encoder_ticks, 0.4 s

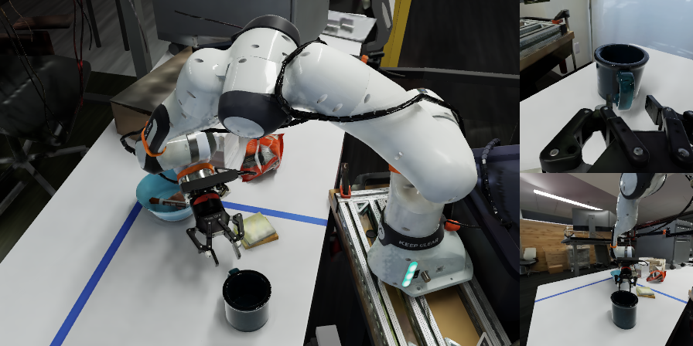R joints -6 56 -31 -106 54 77 1, 74 375 71, -90 -27 -34, -28 96 0, 51. Camera -671 390 987, 74 -9 -66, -12 -99 0
1981,2683,1696,840,2666,2927,2061,51

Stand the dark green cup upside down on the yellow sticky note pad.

2009,2679,1697,819,2666,2961,2053,51
